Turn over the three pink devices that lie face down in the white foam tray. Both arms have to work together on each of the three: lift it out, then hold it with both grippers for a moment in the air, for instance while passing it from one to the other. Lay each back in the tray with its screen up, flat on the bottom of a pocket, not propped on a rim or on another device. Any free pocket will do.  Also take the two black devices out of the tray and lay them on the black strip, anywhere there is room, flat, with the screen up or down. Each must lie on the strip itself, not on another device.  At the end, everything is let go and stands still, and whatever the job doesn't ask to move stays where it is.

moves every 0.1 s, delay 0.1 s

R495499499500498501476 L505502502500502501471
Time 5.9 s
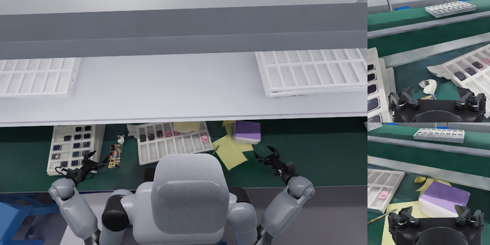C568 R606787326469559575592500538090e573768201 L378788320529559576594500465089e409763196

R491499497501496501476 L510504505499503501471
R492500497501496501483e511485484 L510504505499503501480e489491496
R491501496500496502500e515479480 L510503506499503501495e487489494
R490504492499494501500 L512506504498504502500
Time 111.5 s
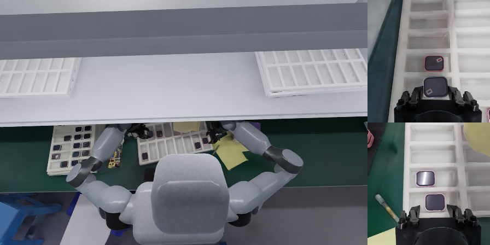C568 R536829351470595493479501598058e616733287 L438829362539592508520500402050e375748276

R506488498500500502512 L500491491500502500490
R506490494500500504512e510487491 L501496487
R509493492500501503508e511487488 L501498485500502500490
R511494492500501502500 L501498485
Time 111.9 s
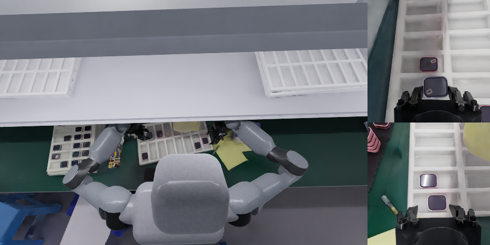C568 R537824350465593492479500598068e619730285 L438826358539592507518500402050e373746273

R508493492501500503500 L500497486500502499490
R509494491500500503500 L500498485
R507496494 L500498491
R506498495500500502500 L501499491500502500490
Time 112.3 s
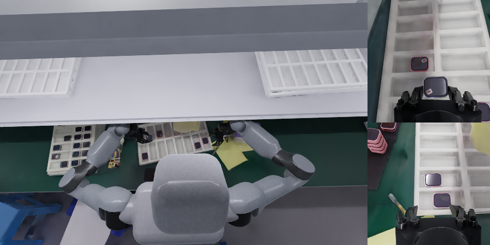C568 R540821347461592493479499598069e622727280 L438825352540591506516499401050e370745269

R504497492500500504500 L500500488
R508498491500501503500 L500501485500502500490
R509498491500501503500 L500500485
R508497491500500503500 L500499486501502500490
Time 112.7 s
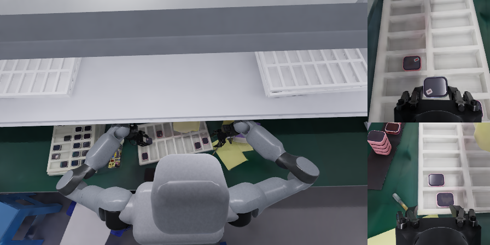C568 R542820344457590493479497598069e625724276 L438825347540591505514499401050e368744266

R508498491500500503500 L500500485
R507497491500500503500 L501500484500502500490
R507498491499501503500 L501500486
R506499494 L501500487500502500490
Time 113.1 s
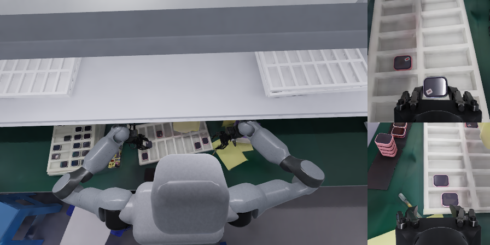C568 R544819340452587493479497598069e627722272 L438825341540592505512500401050e366742263

R505500496500500501500 L500500486
R503499497 L500500485500502500490
R503499497500500501500 L500500485
R502499497 L501500485500502499490
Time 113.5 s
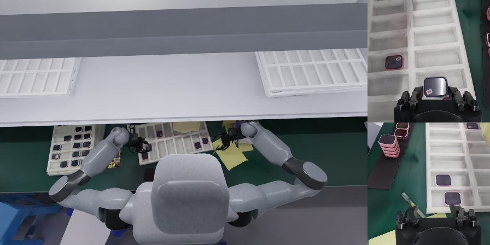C568 R545818339450586493479496598069e628720270 L438825335540592504510500400050e364740259

R503500497500500501500 L501500485
R502499497 L500500485500502500490
R503499497500501501500 L500500486
R502499498 L501500487501502500490
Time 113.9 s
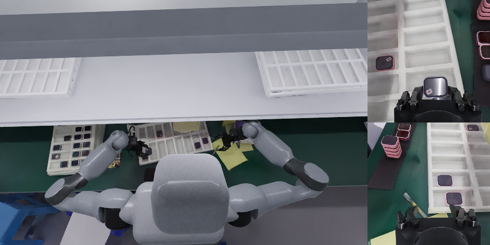C568 R546818338449586493479496598069e629719269 L438826330540591503508499400050e362737256

R502501499 L501500486
L501500484500502500490
L500500484
L500500485500502500490
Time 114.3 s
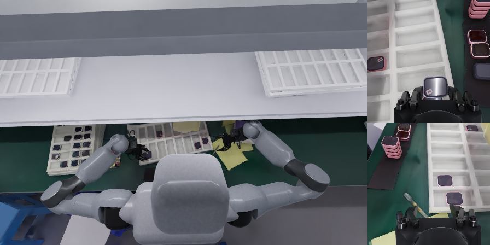C568 R546817337448585493480496598069e629718268 L438826324540592502506500400050e360734253

L500500485
L501500485500502499490
L501500486
L500500486500502500490e498497492
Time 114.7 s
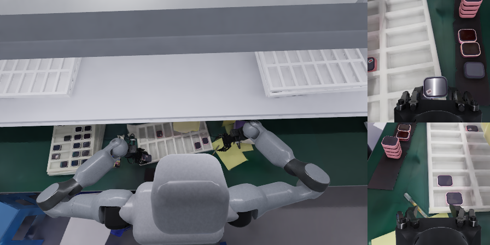C568 R546818337448585493480496598069e629718268 L438826318541591501503500400050e359731250

L501500485e498496492
L501500485500502500490
L500500485
L500500485500502500490
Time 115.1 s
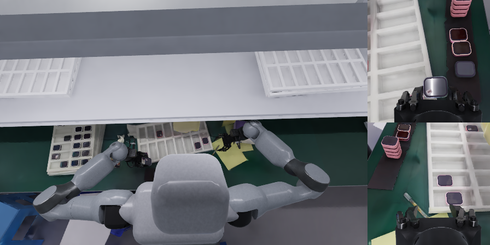C568 R546818337448585493480496598069e629718268 L438826312540592501501500400050e358728247

L501500484
L501500484500502500490
L501501485
L501502486500502500490
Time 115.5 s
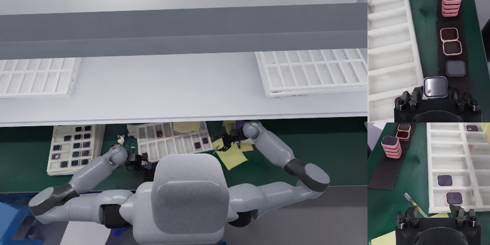C568 R546818337448585493480496598069e629718268 L438826307540592500499500400050e356724245

L501503486500503499490
L500503487
L499503489
L501503490499501500490
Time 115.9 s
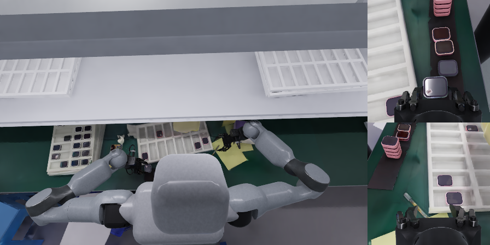C568 R546818337448585493480496598069e629718268 L438827302541591499497501400050e356721244

L501503490
L501502492500502500490
L500502492
L500502493
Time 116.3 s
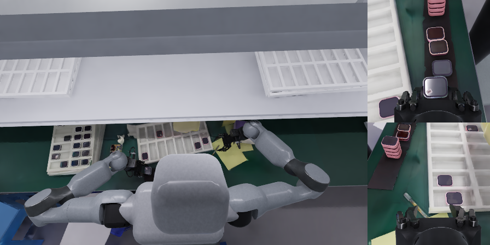C568 R546818337448585493480496598069e629718268 L439829299541591498495500400050e355720243

L500502493
L500501494
L500501495
L501501496
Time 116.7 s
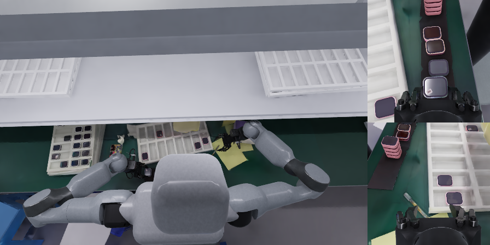C568 R546818337448585493480496598069e629718268 L439829297540591498495500400050e355719243

L501502496500501500490
L500502496
L500502495
L500503495500501500490
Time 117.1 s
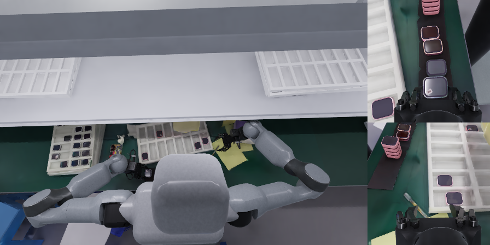C568 R546818337448585493480496598069e629718268 L439830295540591498494500400050e355718243

L501503495
L501503496
L501503495500501500490
L501503495
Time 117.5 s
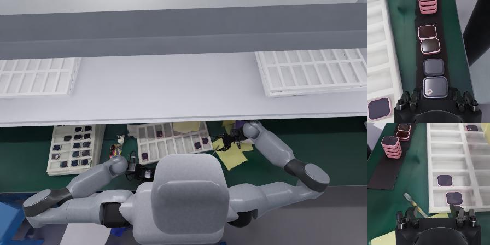C568 R546818337448585493480496598069e629718268 L439831294540592497494500400050e355718243

L501501497
hold
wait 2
L501506500
L500512500
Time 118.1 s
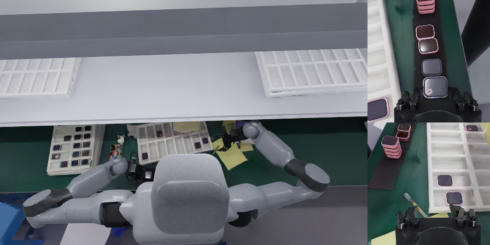C568 R546818337448585493480496598069e629718268 L439832293540592497493500400050e355719243

L500515499
L499515500
L500513500
L500510500
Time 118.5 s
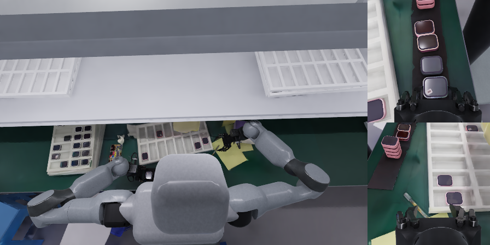C568 R546818337448585493480496598069e629718268 L439837293540592497493500400050e356722242

L500507500
L500504500500501500514
L500501500500501500509
L500500500500500500506
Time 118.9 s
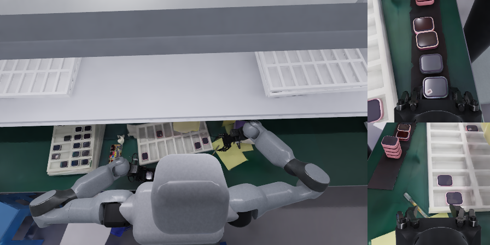C568 R546818337448585493480496598069e629718268 L439839293540592497492500400056e356724242

hold
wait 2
L499497500
L498493500
L498488501
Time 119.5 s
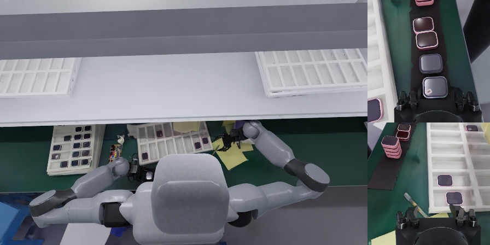C568 R546818337448585493480496598069e629718268 L439839292540592497492500400059e356723242

L498486501
L497485501
L498489500
L498490501
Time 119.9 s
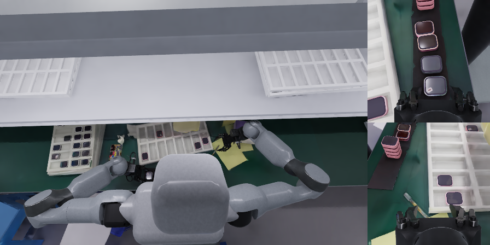C568 R546818337448585493480496598069e629718268 L438834293540592497492500400059e355719243

L498488501
L497485502
L497485503
L498489503
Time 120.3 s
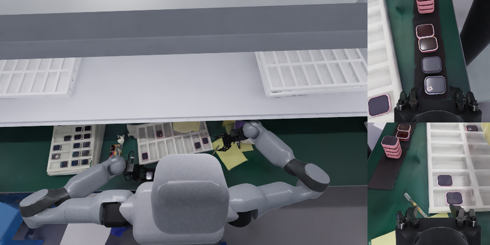C568 R546818337448585493480496598069e629718268 L436829293540592497492500400059e354714243

L498490504500500500511
L497488505500500500511
L495486507501500500508
L496486506
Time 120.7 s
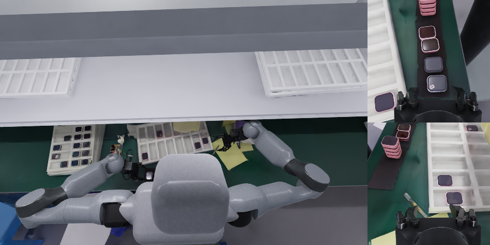C568 R546818337448585493480496598069e629718268 L435825294540592497493499400068e353711243

L497489505
L497489506
L496488507
L497492506
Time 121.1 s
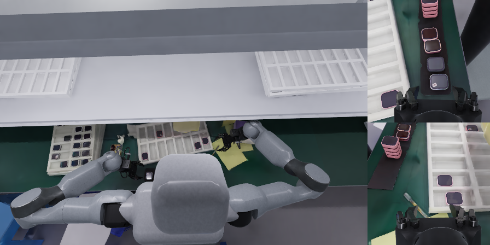C568 R546818337448585493480496598069e629718268 L433820296540592497493500400070e353706243

L499497503
hold
hold
hold
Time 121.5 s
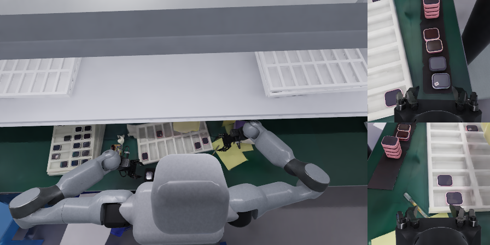C568 R546818337448585493480496598069e629718268 L433818297540592497493500400070e353705243

hold
hold
hold
hold
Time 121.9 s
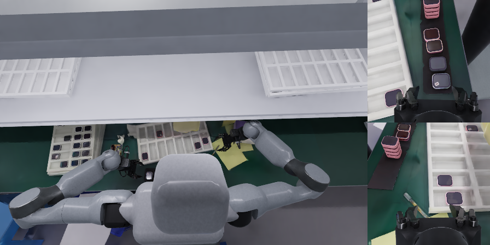C568 R546818337448585493480496598069e629718268 L433818297540592497493500400070e353705243

hold
hold
hold
hold
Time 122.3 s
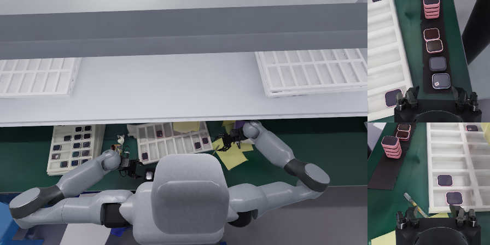C568 R546818337448585493480496598069e629718268 L433818297540592497493500400070e353705243

hold
hold
hold
hold
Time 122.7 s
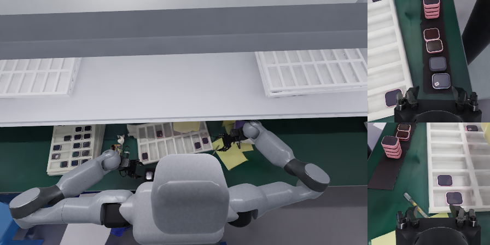C568 R546818337448585493480496598069e629718268 L433818297540592497493500400070e353705243

done
